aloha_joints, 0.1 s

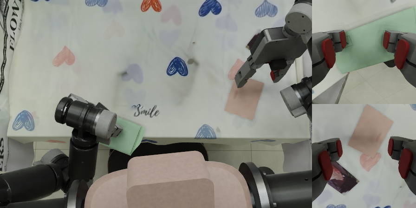R joints -42 89 -116 90 44 -137 44, 342 -348 84, -21 9 -97, -3 99 10, 106. L joints -101 -122 -55 111 -156 130 22, 269 164 21, 9 -9 -99, -75 -67 -1, 90. Camera 81 16 1173, 19 -2 -98, -11 -99 0
[-1.764, -2.133, -0.968, 1.941, -2.724, 2.268, 0.378, 0.85, -0.732, 1.555, -2.027, 1.573, 0.760, -2.400, 0.766, 1.00]

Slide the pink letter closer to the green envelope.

[-1.764, -2.133, -0.968, 1.941, -2.724, 2.268, 0.378, 0.84, -0.761, 1.552, -2.027, 1.596, 0.771, -2.399, 0.911, 1.00]
